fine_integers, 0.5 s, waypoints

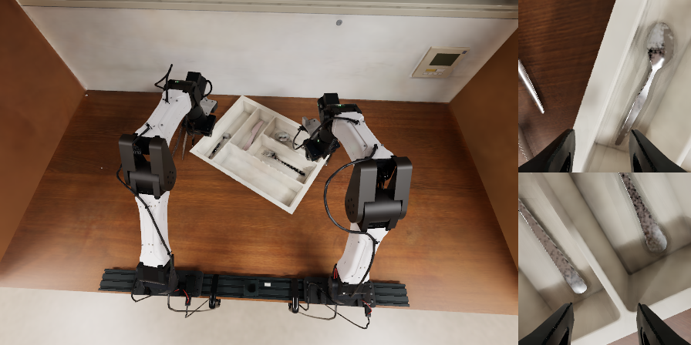R 418 -184 92, 11 11 -99, 48 -88 -4, 40. L 495 200 85, 15 -4 -99, -22 -97 1, 35. Camera -29 -22 819, 45 2 -89, 5 -100 0
41782,-18404,9160,-29608,-7485,-2088,4014,49457,19996,8541,30900,-3491,2383,3518

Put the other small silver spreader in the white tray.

40730,-26748,10892,-31186,-1803,-1531,4032,49471,24496,10764,31128,33,4224,3604
